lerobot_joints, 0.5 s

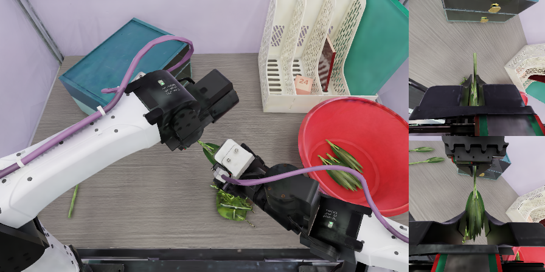R joints 59 62 33 11 17 -16, 227 -31 192, 71 64 -29, 71 -62 34, 41. L joints -52 101 99 -75 -38 -102, 295 61 215, 58 25 -78, 71 -62 33, 6. Camera -7 4 707, 50 2 -86, 1 -100 -2
{"right_j1.pos": 59.5, "right_j2.pos": 61.8, "right_j3.pos": 32.7, "right_j4.pos": 11.3, "right_j5.pos": 16.7, "right_j6.pos": -16.0, "right_grip.pos": 48, "left_j1.pos": -51.5, "left_j2.pos": 101.4, "left_j3.pos": 98.6, "left_j4.pos": -75.0, "left_j5.pos": -38.0, "left_j6.pos": -101.8, "left_grip.pos": 7}

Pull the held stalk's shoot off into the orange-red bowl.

{"right_j1.pos": 60.2, "right_j2.pos": 56.2, "right_j3.pos": 30.4, "right_j4.pos": 7.9, "right_j5.pos": 17.3, "right_j6.pos": -15.8, "right_grip.pos": 40, "left_j1.pos": -51.8, "left_j2.pos": 101.6, "left_j3.pos": 98.9, "left_j4.pos": -75.3, "left_j5.pos": -37.9, "left_j6.pos": -101.9, "left_grip.pos": 2}
